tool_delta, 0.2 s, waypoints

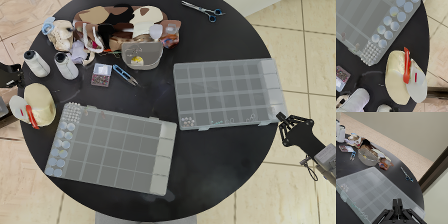R 333 648 202, -56 22 80, 69 -41 60, 0. L -354 736 306, 23 97 7, -85 23 -47, 0. Camera 857, 7 95 30, 100 -7 0

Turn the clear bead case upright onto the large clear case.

R499450520515507470500 L538501489517497507500
